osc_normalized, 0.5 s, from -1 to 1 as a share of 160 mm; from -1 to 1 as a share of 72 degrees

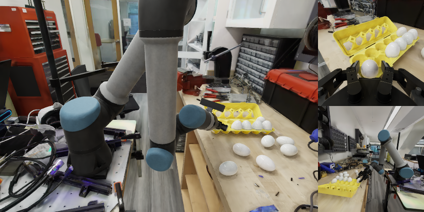R 518 173 51, 60 62 -50, 72 -70 -1, 53. Camera 223 -465 455, 4 90 -44, 100 -4 2

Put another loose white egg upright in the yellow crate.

[-0.023, -0.199, 0.237, -0.132, 0.161, -0.148, -0.26]
